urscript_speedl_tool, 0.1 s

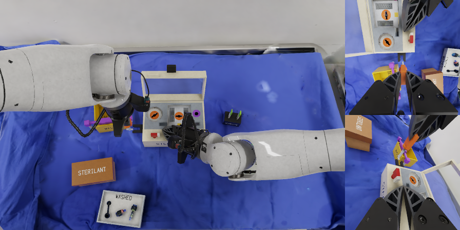R -17 745 249, -67 59 46, 13 -52 84, 0. L -135 685 258, 0 100 0, -1 0 -100, 12. Camera 825, 0 93 37, 100 0 0

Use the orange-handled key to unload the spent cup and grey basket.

speedl(in_tool([0.000, 0.000, 0.000, 0.00, 0.00, 0.00]), a=5) # right
rq_move(255) # right
speedl(in_tool([0.053, -0.033, -0.090, 0.00, 0.00, 0.00]), a=5) # left
rq_move(255) # left
